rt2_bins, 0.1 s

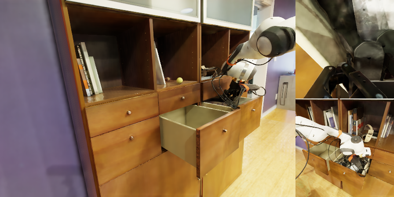R 714 -362 171, 42 -3 -91, 17 98 5, 60. Camera -10 614 474, 90 -39 -22, -41 -91 -8

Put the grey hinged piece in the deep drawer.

0 128 128 128 128 128 128 80
